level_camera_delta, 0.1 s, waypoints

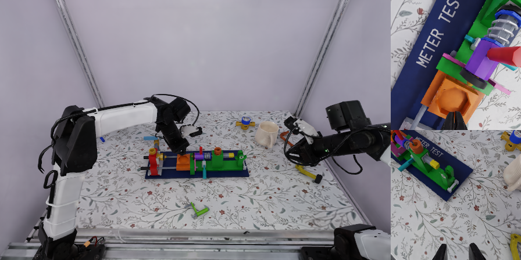R 303 452 418, -44 74 51, 76 0 65, 21. L -61 554 519, 27 96 10, 49 -5 -87, 0. Camera 660, -1 64 77, 100 2 0

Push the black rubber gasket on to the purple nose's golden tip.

R500499500500500500499 L498514502502497505500
